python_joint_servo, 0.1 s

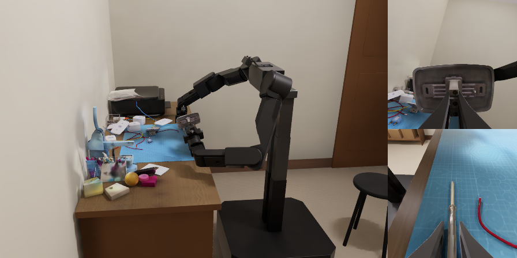R joints -56 50 89 -42 16 55 -78, 403 -385 16, -3 87 -49, 100 3 1, 20. L joints 24 -25 -34 74 51 -66 23, 407 69 202, 17 -80 57, -97 -4 24, 10. Camera 561 1784 803, -10 -93 -34, -99 10 0
right.servo_j([-0.970, 0.880, 1.554, -0.735, 0.272, 0.953, -1.360])
right.gripper.move(0.020)
left.servo_j([0.413, -0.444, -0.594, 1.284, 0.895, -1.148, 0.398])
left.gripper.move(0.010)

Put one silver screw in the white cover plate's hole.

right.servo_j([-0.994, 0.919, 1.538, -0.808, 0.260, 0.995, -1.328])
right.gripper.move(0.022)
left.gripper.move(0.000)
